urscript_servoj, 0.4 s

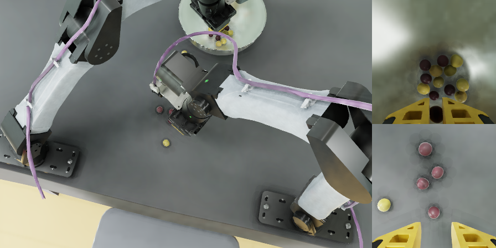R joints 64 94 57 -38 0 0, 149 -13 51, 12 23 -97, 90 -45 0, 24. L joints -39 140 126 -62 0 0, 412 -26 53, 18 -15 -97, -64 -77 0, 7. Camera -157 -78 858, 34 7 -94, 23 -97 0
servoj([1.1104, 1.6457, 0.9982, -0.6620, 0.0034, -0.0024]) # right
rq_move(190) # right
servoj([-0.6832, 2.4501, 2.2027, -1.0836, 0.0024, 0.0053]) # left
rq_move(236) # left

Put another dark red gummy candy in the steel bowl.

servoj([1.1158, 1.6923, 0.9991, -0.6082, 0.0022, -0.0035]) # right
servoj([-0.6876, 2.4600, 2.1956, -1.1095, 0.0046, 0.0094]) # left
rq_move(250) # left
